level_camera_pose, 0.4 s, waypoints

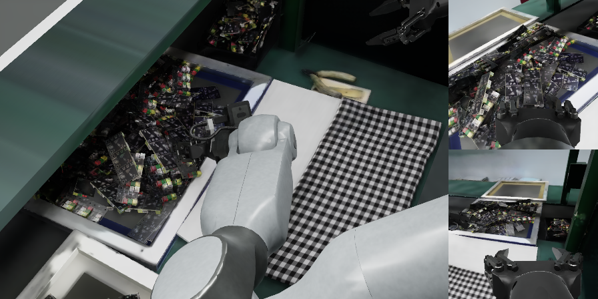R 279 671 857, -81 56 18, 23 1 97, 89. L -71 836 705, -48 65 59, 85 19 48, 58. Camera 889, 0 77 64, 100 0 0
R570668464419556518523501597089 L482709426452565559585519548058

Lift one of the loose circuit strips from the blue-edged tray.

L482709426452565559585519548054
